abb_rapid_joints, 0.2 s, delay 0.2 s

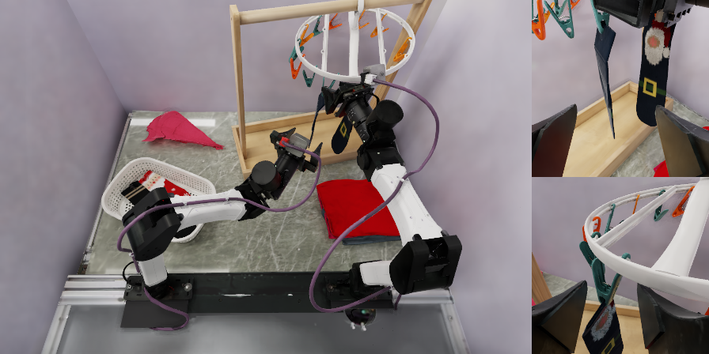R joints 8 76 69 20 -15 4, 435 -193 427, 90 39 20, 40 -92 -2, 51. L joints -61 103 69 51 -27 11, 332 -124 335, 81 -52 27, -53 -84 -4, 83. Camera -176 5 957, 52 -2 -85, 0 -100 2
T_ROB_R: MoveAbsJ [8.0,76.3,68.7,19.6,-14.9,4.4], vmax, fine, tool0;
T_ROB_R: g_MoveTo 51.2;
T_ROB_L: MoveAbsJ [-60.7,103.1,69.0,51.4,-26.7,10.7], vmax, fine, tool0;
T_ROB_L: g_MoveTo 82.9;

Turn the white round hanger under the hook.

T_ROB_R: MoveAbsJ [7.7,76.1,68.3,18.9,-16.3,3.8], vmax, fine, tool0;
T_ROB_R: g_MoveTo 52.0;
T_ROB_L: MoveAbsJ [-61.4,104.3,70.6,55.3,-29.7,12.1], vmax, fine, tool0;
T_ROB_L: g_MoveTo 83.3;
